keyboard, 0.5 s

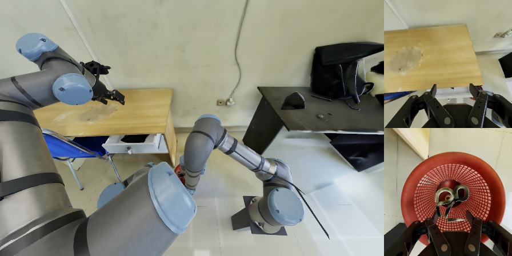R -72 1047 409, 0 100 0, 99 0 16, 78. L -403 325 504, -1 87 48, 100 3 -4, 88. Camera 548, -2 72 70, 100 3 0

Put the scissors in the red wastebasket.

R> f100 x14
